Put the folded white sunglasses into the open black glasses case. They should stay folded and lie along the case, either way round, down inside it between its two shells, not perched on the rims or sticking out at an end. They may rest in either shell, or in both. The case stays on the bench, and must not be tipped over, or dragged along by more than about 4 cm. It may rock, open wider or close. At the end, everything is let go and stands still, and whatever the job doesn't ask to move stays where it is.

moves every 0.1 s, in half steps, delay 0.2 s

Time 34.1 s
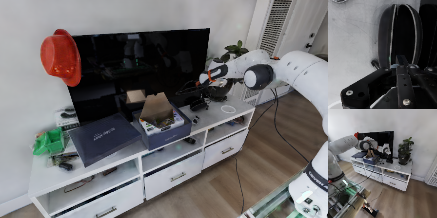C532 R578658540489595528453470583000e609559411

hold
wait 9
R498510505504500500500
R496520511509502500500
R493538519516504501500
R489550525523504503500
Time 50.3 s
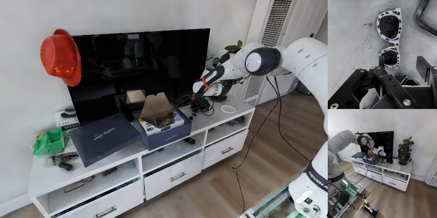C532 R557669514481597518419475553053e604545409

R483516501493494503500
R485514500493494503500
R488510499492496502500
R491504500494498501500
R496500500
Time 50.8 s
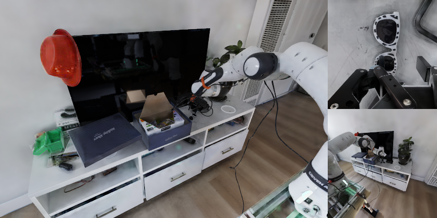C532 R554672514480597515418475551053e604550409

hold
R497500497
hold
hold
hold
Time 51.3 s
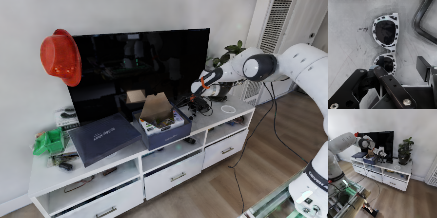C532 R554672514480597513417476551053e604551410

hold
hold
hold
hold
hold
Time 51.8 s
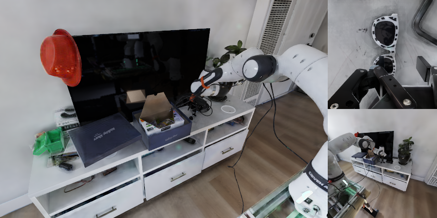C532 R553672514479597512417476551053e604552410

hold
R502514495500498500500
R503528492500496500500
R503532492
R503536492
R502532495
R502526499
R501520502
R500518504
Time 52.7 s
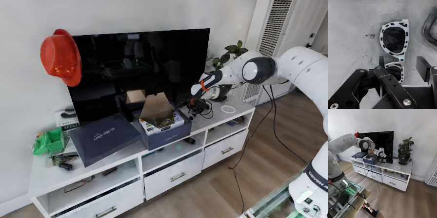C532 R554678511480597510416477550053e604554410

R500518504
R500518504
R498514505
R499512507
R497506508
